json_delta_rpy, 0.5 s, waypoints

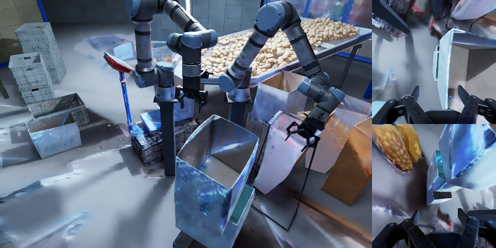R -516 -438 781, -26 51 -82, 54 78 32, 87. L -533 73 988, -6 -1 -100, -44 -90 3, 87. Camera -1394 69 1517, 82 3 -57, 3 -100 0

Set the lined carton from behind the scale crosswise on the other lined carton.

{"done": true}
